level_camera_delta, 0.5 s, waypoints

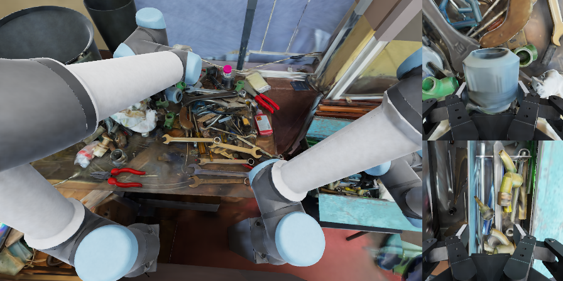R 627 729 226, 0 100 0, -7 0 -100, 60. L -163 568 536, 0 100 0, -49 0 -87, 60. Camera 706, 2 88 48, 100 -3 0

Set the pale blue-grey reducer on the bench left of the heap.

R500500500500500500499 L436513331500474500460
